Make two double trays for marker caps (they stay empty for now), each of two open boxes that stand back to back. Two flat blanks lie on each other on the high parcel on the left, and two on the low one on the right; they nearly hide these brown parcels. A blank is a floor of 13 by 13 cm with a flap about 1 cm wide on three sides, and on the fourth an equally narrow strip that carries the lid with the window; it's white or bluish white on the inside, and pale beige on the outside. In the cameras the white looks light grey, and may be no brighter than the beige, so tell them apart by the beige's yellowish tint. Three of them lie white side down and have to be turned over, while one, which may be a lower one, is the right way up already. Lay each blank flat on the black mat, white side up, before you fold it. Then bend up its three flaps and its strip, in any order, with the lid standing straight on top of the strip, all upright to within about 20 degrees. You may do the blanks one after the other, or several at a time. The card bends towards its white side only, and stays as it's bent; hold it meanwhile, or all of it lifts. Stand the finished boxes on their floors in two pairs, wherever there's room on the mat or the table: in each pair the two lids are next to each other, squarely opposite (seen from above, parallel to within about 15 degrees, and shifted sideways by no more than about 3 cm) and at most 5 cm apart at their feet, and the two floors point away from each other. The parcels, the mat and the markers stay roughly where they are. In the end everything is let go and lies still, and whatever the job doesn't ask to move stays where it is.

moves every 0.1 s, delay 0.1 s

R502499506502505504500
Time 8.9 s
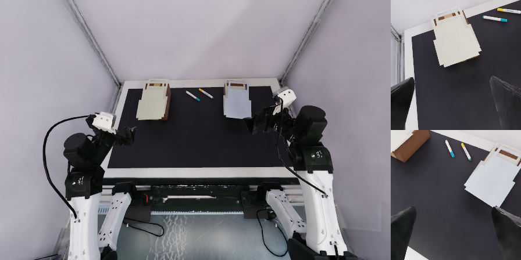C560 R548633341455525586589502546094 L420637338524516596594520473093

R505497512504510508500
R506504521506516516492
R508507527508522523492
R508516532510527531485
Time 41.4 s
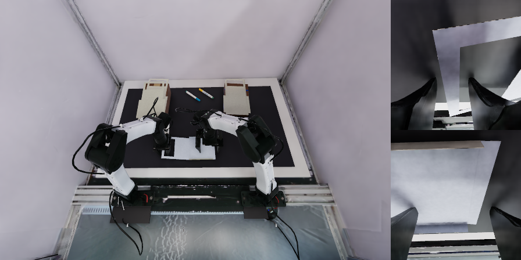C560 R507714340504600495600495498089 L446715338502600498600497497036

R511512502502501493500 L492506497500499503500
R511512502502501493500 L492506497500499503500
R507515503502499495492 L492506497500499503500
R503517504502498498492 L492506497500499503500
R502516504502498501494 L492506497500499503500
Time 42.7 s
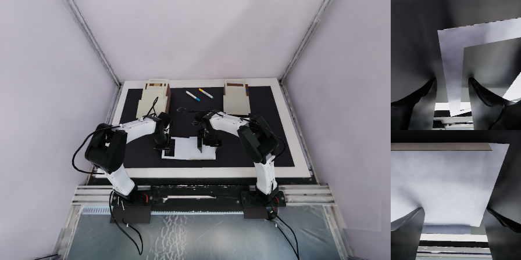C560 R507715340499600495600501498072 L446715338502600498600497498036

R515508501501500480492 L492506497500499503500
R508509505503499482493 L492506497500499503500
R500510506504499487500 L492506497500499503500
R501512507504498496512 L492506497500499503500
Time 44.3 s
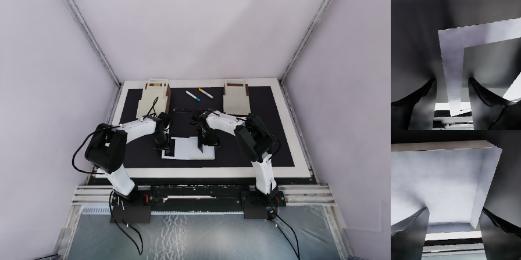C560 R507714340508600494600492498059 L446715338502600498600497498036

R513525503503500485500 L492506497500499503500
R510524504503500487500 L492506497500499503500
R508524505504500488500 L492506497500499503500
R508524505504500489500 L492506497500499503500
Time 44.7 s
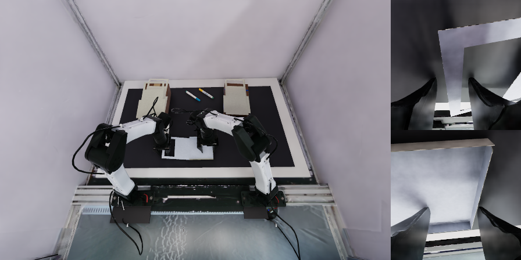C560 R507714340512599494599488499058 L446715338502600498600497498036

R508524505504500490500 L492506497500499503500
R508524505504500490500 L492506497500499503500
R508524505504500490500 L492506497500499503500
R508524505504500490500 L492506497500499503500
R508524505504500491500 L492506497500499503500
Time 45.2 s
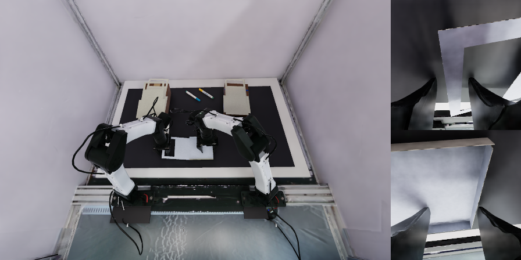C560 R506714340513599494599487499058 L446715338502600498600497498036

R508525505503500491500 L492506497500499503500
R508524505503500491500 L492506497500499503500
R507523507504499499510 L499501498500500496494
R507522508504497507510 L506496499500501489494
R516526505503498506516 L508494499501502484489
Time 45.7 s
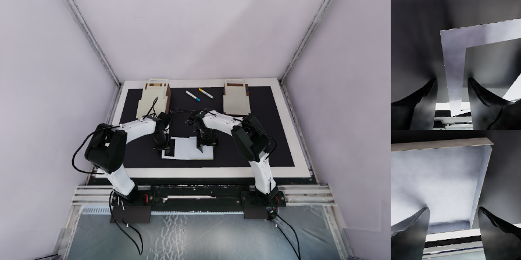C560 R507714340513599495599487499062 L445715338503600498600497498032

R520528503502499504510 L510493499501503480493
R524531499500499496507 L512491499502503477495
R527534497500498489500 L513490500502503475500
R527533497500498486500 L513490499502501477500
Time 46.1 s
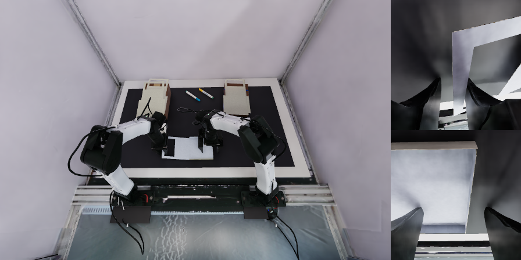C560 R509715339502600495600498498075 L446715338518598497598482500024

R526532498500498486500 L514490497501501479500
R525531499501498486500 L514485497501500485500
R525531499501498486500 L515480496500499490500
R525531499501498486500 L517469499505497496500
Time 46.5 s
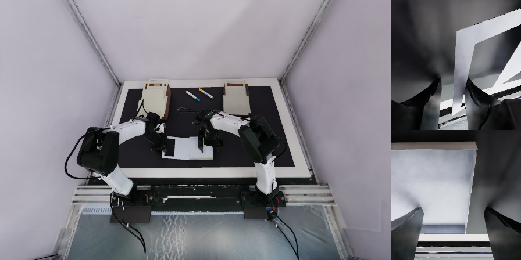C560 R509715339501600495600499498075 L447714337531595496595469502024

R525531499501498486500 L518458502510493500500
R525531499501498486500 L521448506517491505500
R525531499501498486500 L522445509523489509500
R525531499501498486500 L526445511526488510500
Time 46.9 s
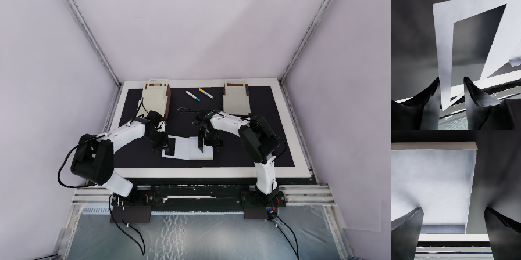C560 R509715339501600495600499498075 L452706336530595506595470503024

R525531499501498486500 L527447512528487510500
R525531499501498486500 L528451513529487510500
R525531499501498486500 L529454514530488509500
R525531499501498486500 L530459514531489509494
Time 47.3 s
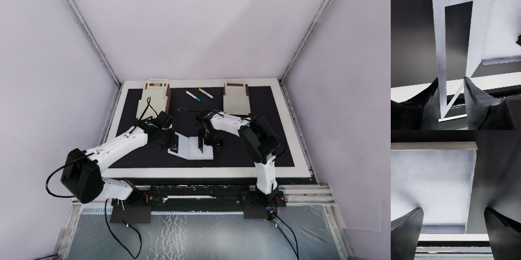C560 R509715339501600495600499498075 L462694336520593530598479501024

R525531499501498486500 L531461515532489507494
R525531499501498486500 L529467511531491505490
R525531499501498486500 L529472509529493504494
R525531499501498486500 L530481508520496502500
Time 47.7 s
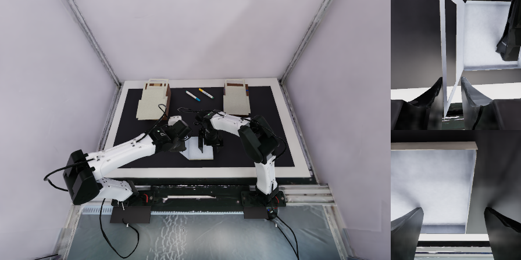C560 R509715339501600495600499498075 L473687335511584553599488498015

R525531499501498486500 L534485508511499501500
R525531499501498486500 L526484510507498498500
R525531499501498486500 L516483510506498497500
R525531499501498486500 L506484507506498497500
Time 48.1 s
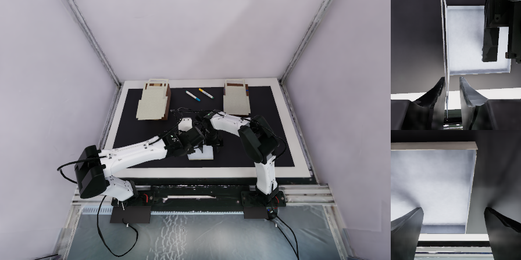C560 R509715339501600495600499498075 L481687334508580559600492496013

R525531499501498486500 L503485506505498497500
R525531499501498486500 L503485506505498497500
R525531499501498486500 L503485506505498497500
R525531499501498486500 L504485505505499497500
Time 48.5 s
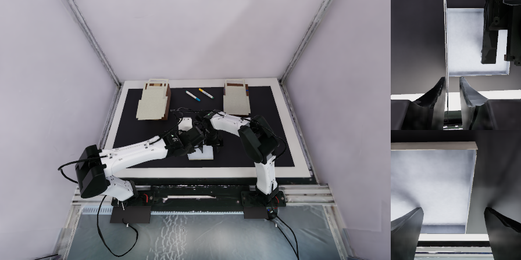C560 R509715339501600495600499498075 L481686335508579560600492497013

R525531499501498486500 L503487504504499497500
R525531499501498486500 L502491502502500498500
R525531499501498486500 L501494500
R525531499501498486500 L501496500
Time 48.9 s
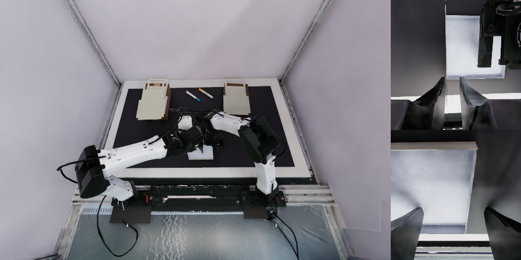C560 R509715339501600495600499498075 L482684336508577563600491498013

R525531499501498486500
R525531499501498486500
R525531499501498486500
R525531499501498486500
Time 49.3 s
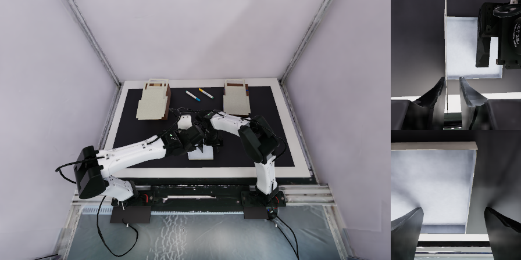C560 R509715339501600495600499498075 L482683336509577563599490498013

R525531499501498486500 L496501499500500503495
R525531499501498486500 L491502498500500507495
R514513501501498494511 L492501499500500508494
R502496504502499501511 L495501499500500508495
R504491502501499500508 L498503500499500506495
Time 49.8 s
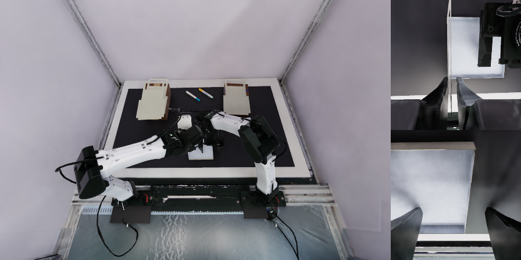C560 R509715339501600495600499498081 L481682336507577564600492498004

R504488500501499498500 L499506501499500505500
R505478501501499497507 L501506501499500503500
R505468502502498498507 L501506501
R508465505503498498505 L502506502
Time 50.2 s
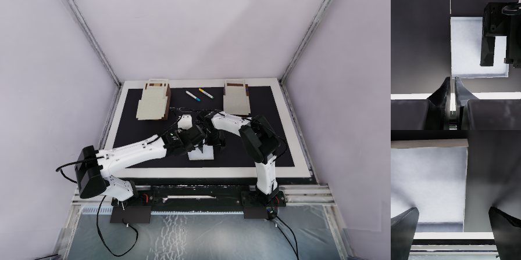C560 R510714339502600493600498498089 L481681336505577564600494498001

R510466508505497500500 L501507501499500503505
R520462510507495499500 L501507501499500503500
R529459513509494498500 L500507501
R539456524516491496500 L498506500
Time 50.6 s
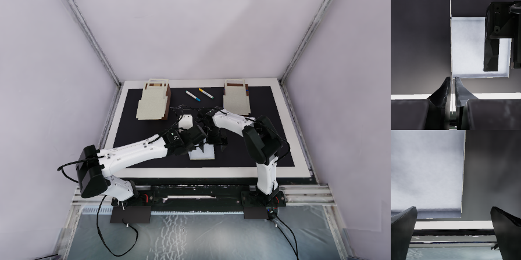C560 R513709339503600493600497500091 L481681336505577564600495498001

R544456531523489493500 L497505499
R542463540531484489495 L495504498499500504500
R539471546537481486495 L494502498499500505500
R532477553542478484490 L495497498498500507500
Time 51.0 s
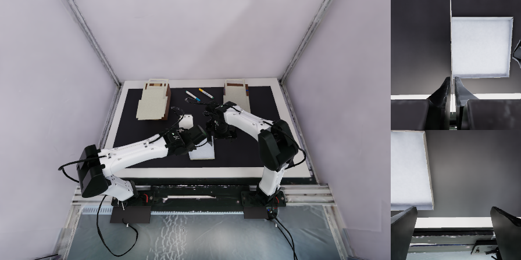C560 R522700344507599508600493506091 L481681336505577564600495498001

R527479559546477483490 L495493498498500508500
R523475562549477483490 L502488504498501508500
R519469564552477484490 L510483508499502506500
R516462564554477485490 L517484519500502504500
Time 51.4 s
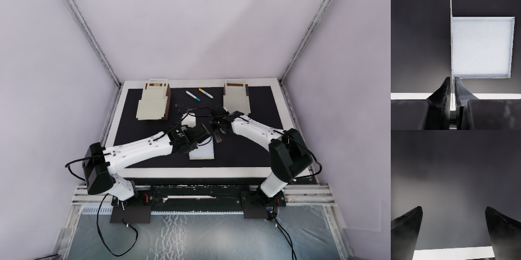C560 R534701353516588545593471524076 L483680337501578563600501498001

R514455564556476486490 L520487526501503503500
R513448563558477487490 L515492535500503502500
R513441561560478487490 L510495541500503502500
R517441555559479487490 L500496546
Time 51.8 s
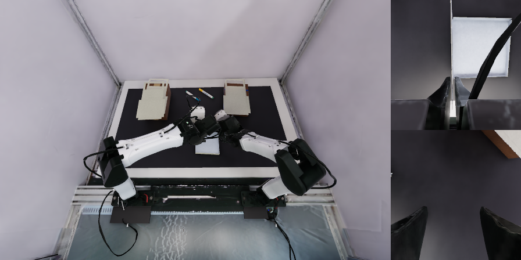C560 R540702362511564576579448532062 L491677345500577564600503496001

R521443548559479486490 L498496547
R522458539550481487490 L498497545499503498500
R523474531542483487491 L500496544499503497500
R521484523532487489493 L502496542499503496500
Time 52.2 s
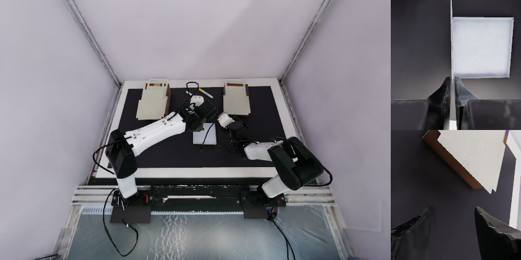C560 R546700371504538592569433525050 L489677358496577563600507498001

R516485518524490492500 L503496540499503496500
R506476515520494497500 L504496538499504496500
R498468514517496500500 L504497537499503497500
R496468512514498502500 L504497536499503497500
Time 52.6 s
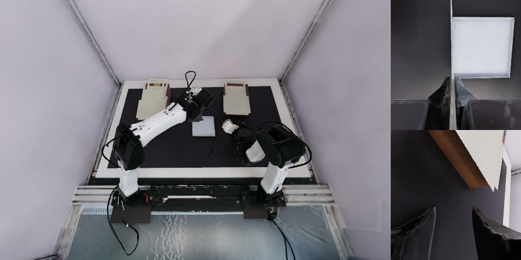C560 R554708373499528596558422523044 L488677372496578563600506498001

R498475509511499502500 L504497535499503497500
R499479507509500502500 L503498530498503498500
R499479507509500502500 L502498526498502498500
R499480507509500502500 L505499519498502498500
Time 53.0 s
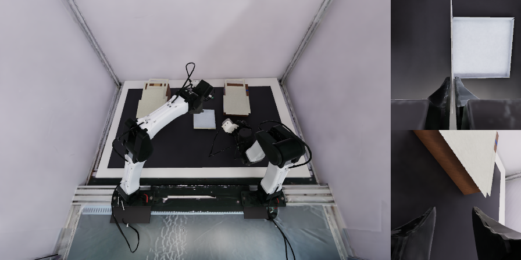C560 R554706374497524597558422521044 L490678384497577563600505499001

R499480507508500502500 L507500514498501498500
R500482506508500501500 L511500507498502498500
R500485505506500501500 L514499504498502498500
R500488504505500501500 L514499500498502498500
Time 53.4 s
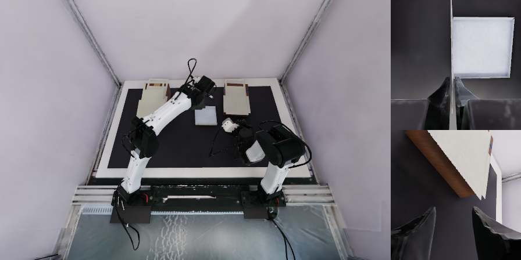C560 R554703375497520598559421518044 L492678389497577564600505499001

R500492503 L515498498498502498500
R500495502 L512498497499502498500
R500497502 L511497497499502497500
R499498501 L507497497499501497500
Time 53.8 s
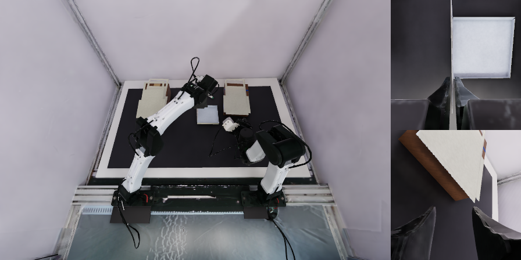C560 R554701376497517598559421516044 L495679391497577564600505498001

R499498501 L505496498499500497500
R499498501 L504497498499500497500
R499498501 L503497498499500497500
R499498501 L503497498499500497500
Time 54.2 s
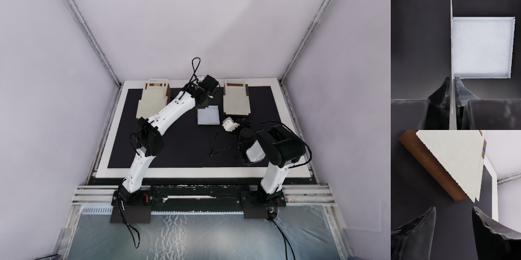C560 R554701376497517598559421516044 L496679390497577563600505498001

R499498501 L503497498499501497500
L503497498
L503497499
L502497499
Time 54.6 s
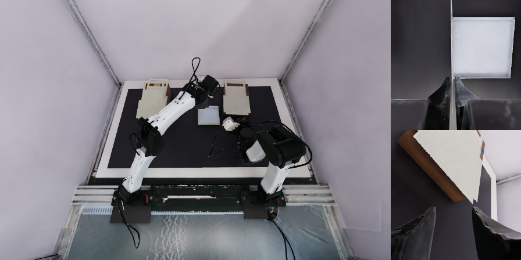C560 R554701376497516599559421515044 L496679390498578563600504498001

L501496500
R500502500 L501496500
R500502500 L500496500
R500502500 L500496500
